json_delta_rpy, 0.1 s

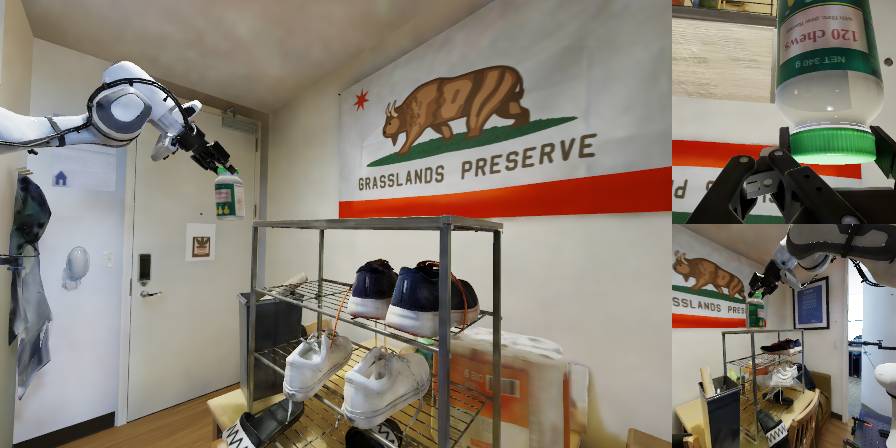R 546 345 774, 80 8 -59, -15 99 -6, 63. Camera 257 -506 601, 66 75 3, 75 -66 2

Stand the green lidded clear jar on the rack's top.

{"arm": {"position": {"x": 8.7, "y": -14.7, "z": 7.2}, "rotation": {"roll": 0.0, "pitch": 0.4, "yaw": 0.3}, "grip": 0.26}}
